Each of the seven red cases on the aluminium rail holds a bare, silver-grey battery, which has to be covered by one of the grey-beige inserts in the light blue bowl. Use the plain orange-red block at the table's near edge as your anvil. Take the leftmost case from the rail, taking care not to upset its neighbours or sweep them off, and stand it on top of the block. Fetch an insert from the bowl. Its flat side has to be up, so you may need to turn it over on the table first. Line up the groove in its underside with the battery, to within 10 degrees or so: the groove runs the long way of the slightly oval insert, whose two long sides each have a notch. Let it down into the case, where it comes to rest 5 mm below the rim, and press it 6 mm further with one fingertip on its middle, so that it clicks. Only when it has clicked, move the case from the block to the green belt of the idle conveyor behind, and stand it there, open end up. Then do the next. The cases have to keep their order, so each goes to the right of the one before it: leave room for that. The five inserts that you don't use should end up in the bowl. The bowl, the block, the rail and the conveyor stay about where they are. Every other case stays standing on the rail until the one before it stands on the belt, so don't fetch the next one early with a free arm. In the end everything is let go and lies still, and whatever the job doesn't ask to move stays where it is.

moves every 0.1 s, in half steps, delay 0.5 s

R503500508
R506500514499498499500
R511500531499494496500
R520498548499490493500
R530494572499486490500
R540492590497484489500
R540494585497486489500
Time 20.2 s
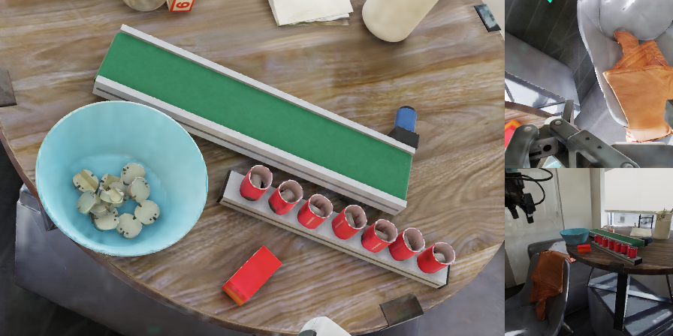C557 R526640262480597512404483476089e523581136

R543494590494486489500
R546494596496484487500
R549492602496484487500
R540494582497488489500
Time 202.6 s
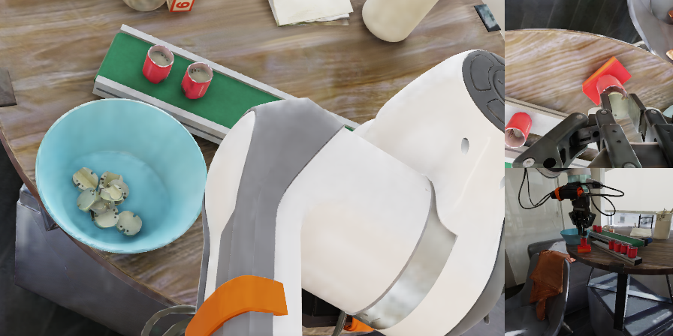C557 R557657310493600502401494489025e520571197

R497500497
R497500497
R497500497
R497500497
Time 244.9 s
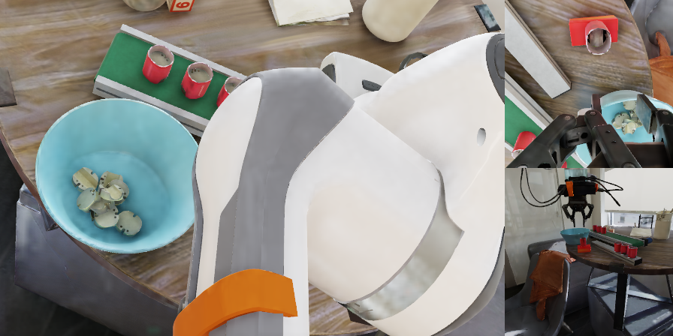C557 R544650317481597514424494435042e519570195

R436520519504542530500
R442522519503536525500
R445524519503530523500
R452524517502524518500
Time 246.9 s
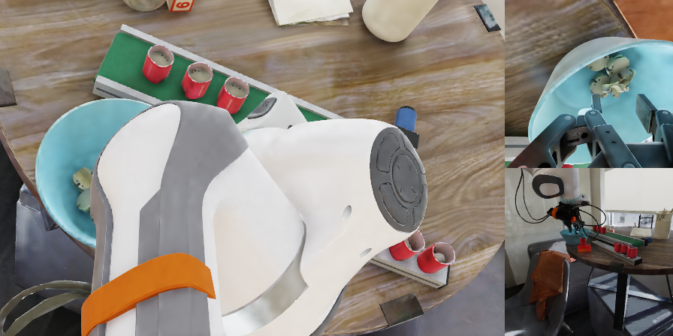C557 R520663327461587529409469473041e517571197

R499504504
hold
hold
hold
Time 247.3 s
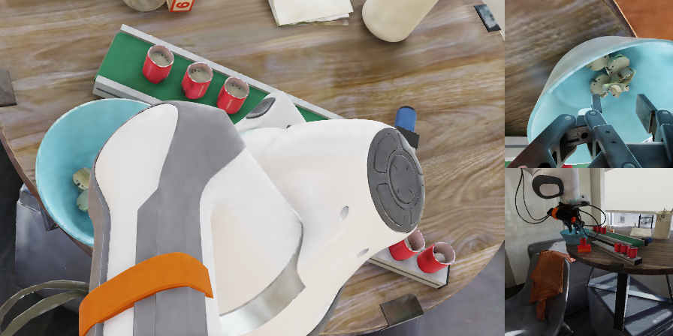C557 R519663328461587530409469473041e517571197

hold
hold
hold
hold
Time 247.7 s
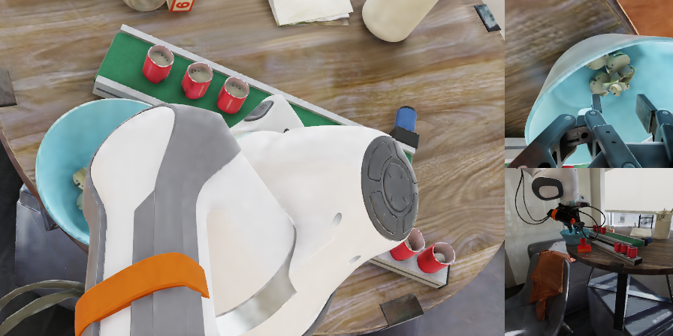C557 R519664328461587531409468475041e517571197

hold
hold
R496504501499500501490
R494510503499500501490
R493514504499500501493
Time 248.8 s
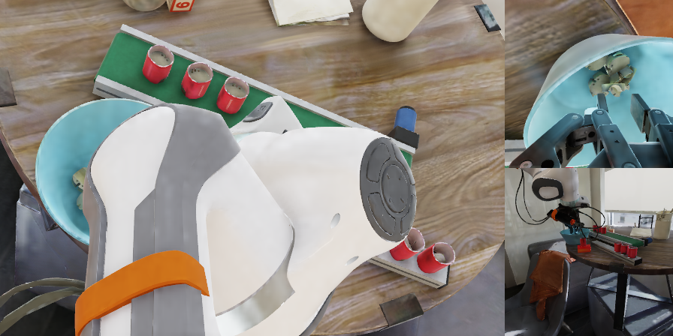C557 R518665329460586531409467475031e517571198

hold
hold
hold
hold
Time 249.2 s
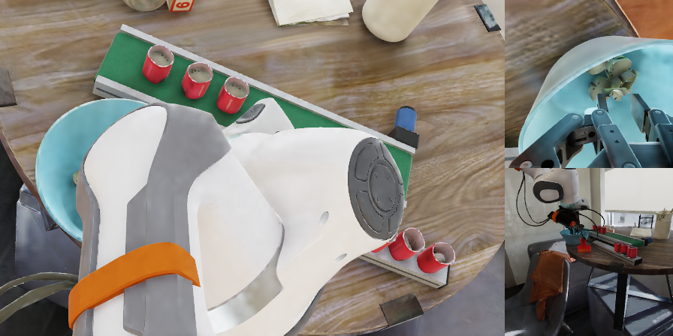C557 R517667329460586531409467476031e517571199

R497508503
R496510504
R496510504
R494506503
R496502501
R496500501
R496498501
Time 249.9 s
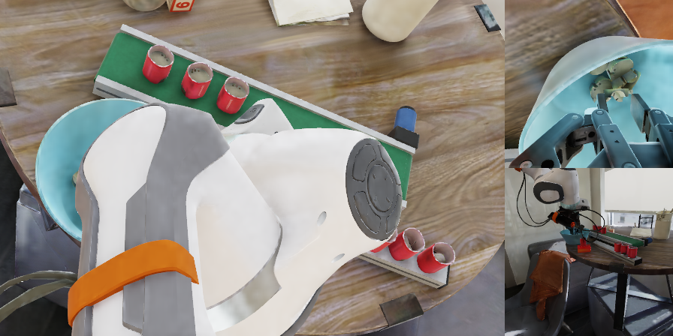C557 R518668330460586531409467476031e517571200

R496498501
hold
hold
hold
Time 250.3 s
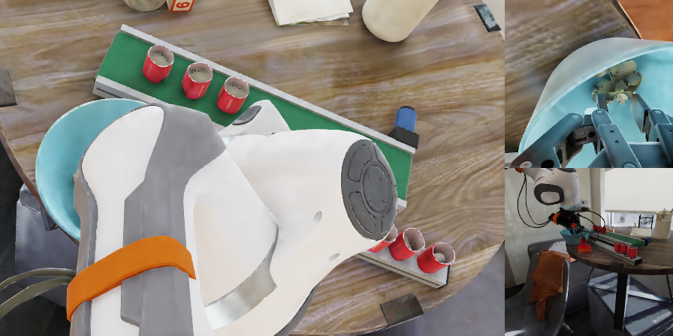C557 R517669330461586531409467475031e516571200

hold
hold
R500502500
R499506501
R499506501
R499506501
R500504500
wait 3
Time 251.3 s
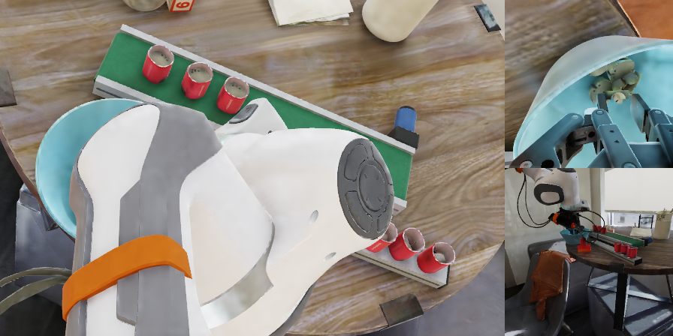C557 R516669330460586531409467475031e516571200

hold
R500502500500500500469
R500500500500500500469
R500500500500500500472
R500500500500500500478
R500500500500500500478
R500500500500500500478
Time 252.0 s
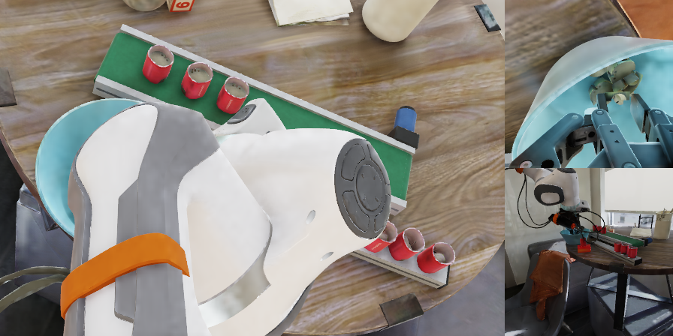C557 R516669330460586531409467475028e516572201

hold
hold
hold
hold
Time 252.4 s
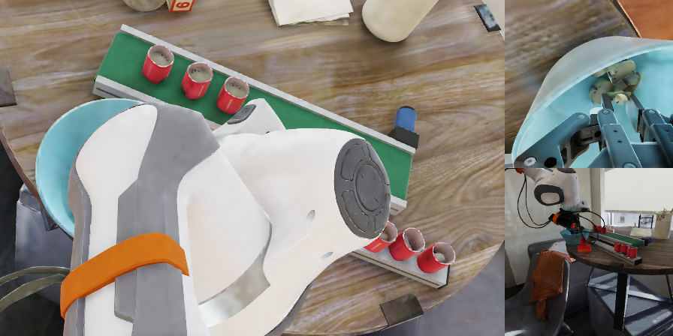C557 R516669330460586531409467475022e516571200

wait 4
R501492499
R503484497
R508468494
R511450491
R515438487500506503490
R520432483496512507490
R524438476490522513490
R528446474487530516490
R531456474485538521490
R530462473485542524490
R528468472483544528490
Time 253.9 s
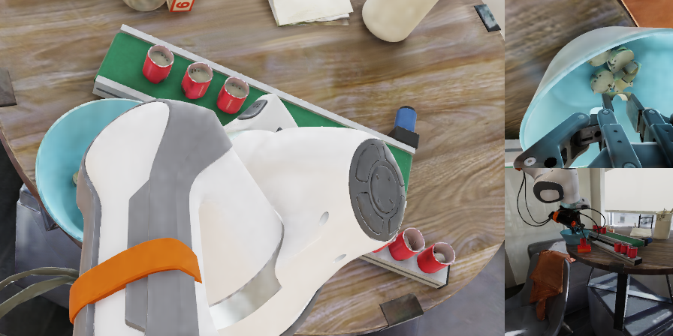C557 R518664331460585534409467477022e517571198

R524472470483544531490
R524472470485544533490
R524474470483544534490
R527474470485544535490
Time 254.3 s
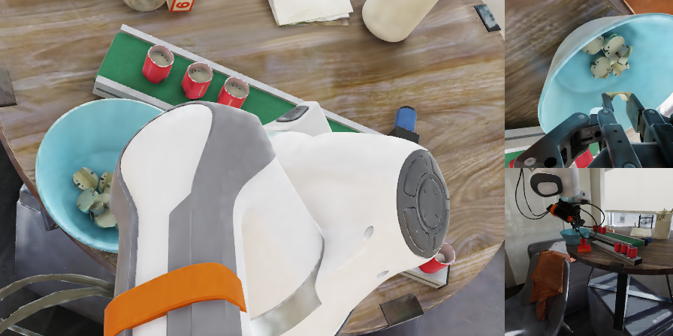C557 R523657330459583538409459494022e518570194

R527476470485542535490
R528476469483542537490
R528478469483542537490
R530478470482540538490
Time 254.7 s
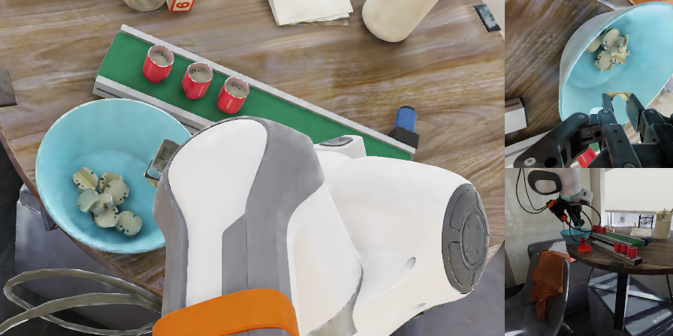C557 R528655328457580543417447516022e519570191

R530480470482540538490
R530482470483538540490
R531482472482538541490
R531484472482538541490
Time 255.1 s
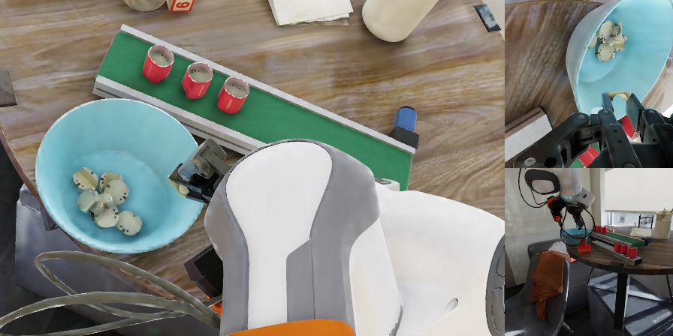C557 R534653327455575548432436536022e520569189

R531484472482538541490
R531486472480536543490
R531486472482534544490
R532488473482534544490
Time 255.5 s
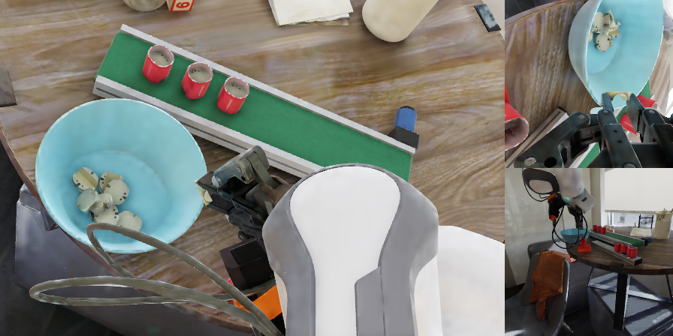C557 R540652325453571553453429552022e521569187

R534490474482534544490
R534492477480534545490
R532496479479532547490
R534498480479530547490
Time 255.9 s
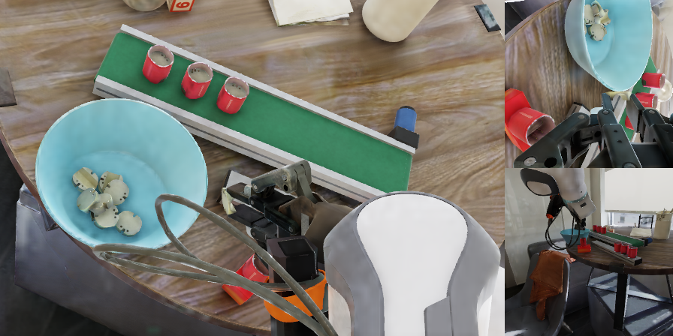C557 R547651322451566557478427565022e522569187

R535502481479530547490
R538504484479530547490
R537504486478528548490
R537504489478528548490
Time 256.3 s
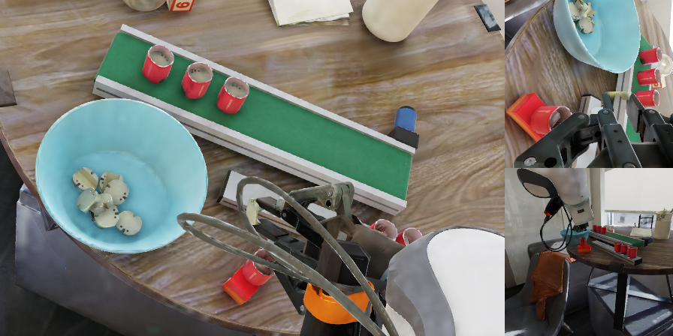C557 R553650320449560562504430571022e523570186

R538504490478526548490
R540504491478526548490
R541504493476524550490
R544508493478524551490
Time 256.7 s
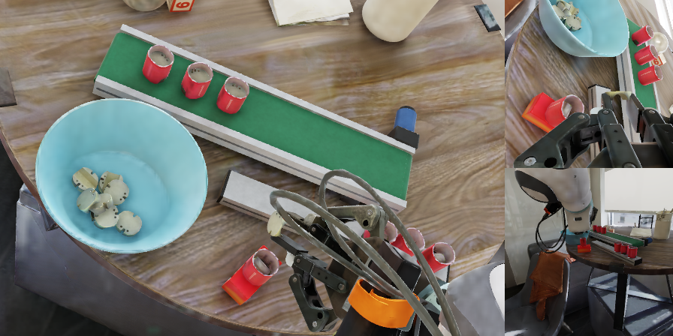C557 R559652317447554565530440574022e524570188

R545510494478524551490
R547516493478522551490
R547518493478520551490
R547524493479518547490
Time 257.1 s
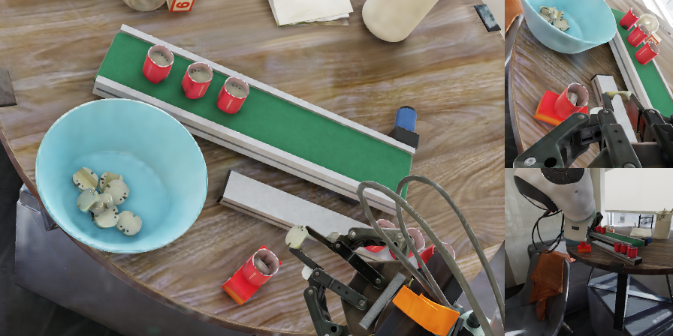C557 R565653315446548569552455573022e526571191

R548528494480514543490
R544534496483510537490
R538536498486508531490
R527528501489504523490
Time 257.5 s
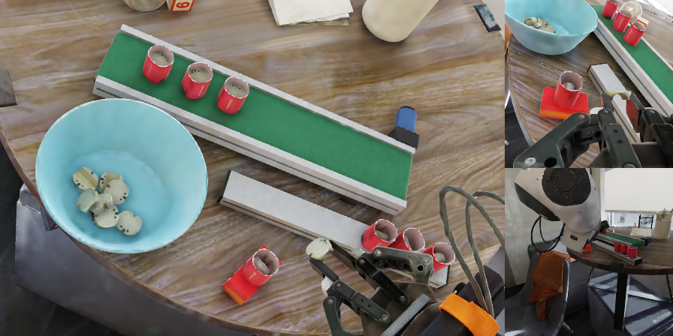C557 R572656313445542572569475568022e528572196

R518524501490500518490
R513520501493498516490
R510516501494498514490
R508514500496498513490
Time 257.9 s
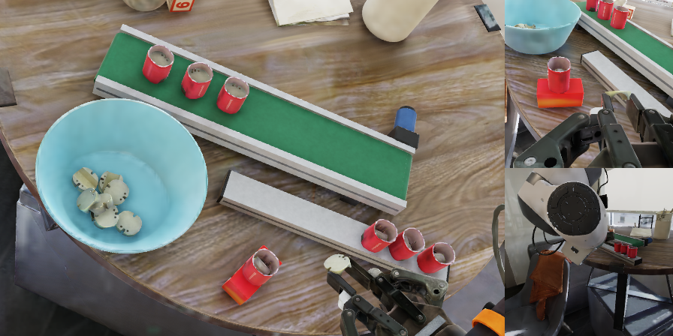C557 R579662311444538574577491563022e531574202

R507512501496498510490
R504510501497498508490
R501504501499498507490
R501504501500498508490
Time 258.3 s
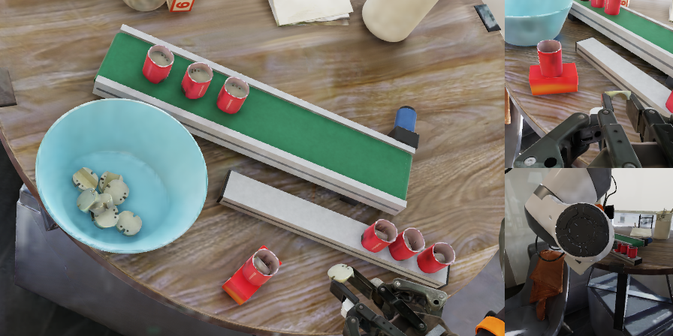C557 R581667311444537574578496562022e533577207

R500506500500496508490
R500504500500496508490
R500500500501496507490
R499496501500496506490
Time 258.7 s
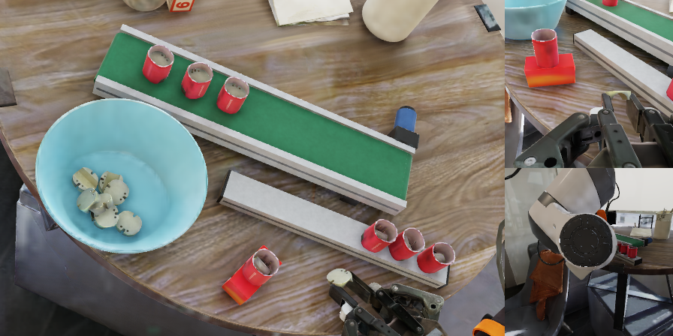C557 R582670311444538573579497562022e534578210

R499492501500496506490
R499490501500496506490
R499492501500496506490
R497494500500498506490
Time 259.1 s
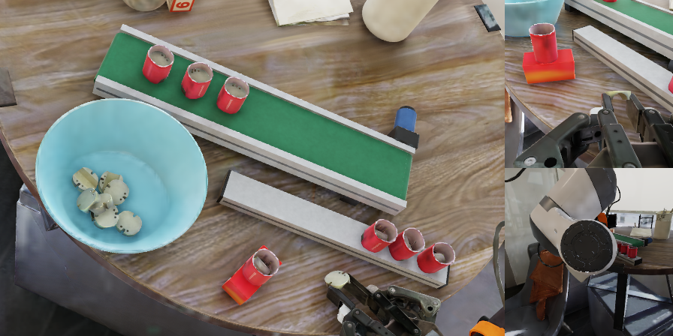C557 R582672311444538573579498561022e534578211

hold
hold
hold
hold
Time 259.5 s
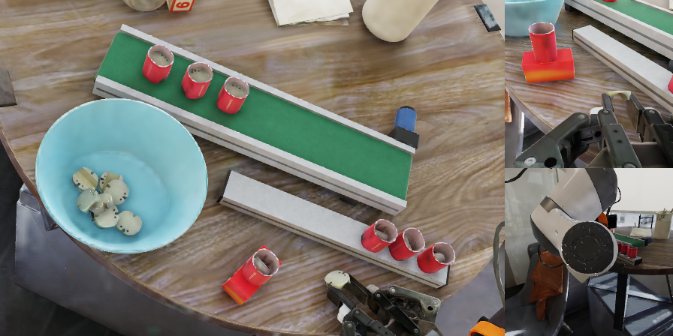C557 R582671311443537573578498562022e535579211

R500504500
R500510500
R500518500
R500516500
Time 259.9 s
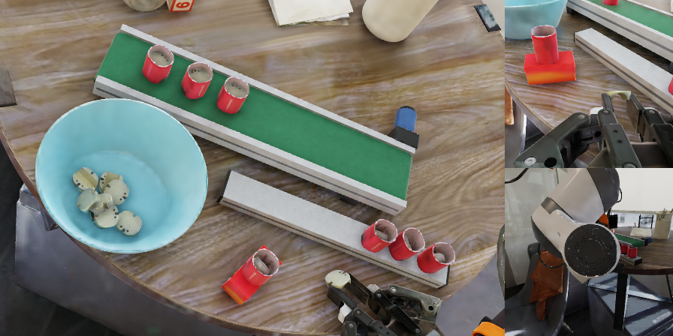C557 R582671311442536573578499563022e535579211

R500512500
R501506501
hold
hold
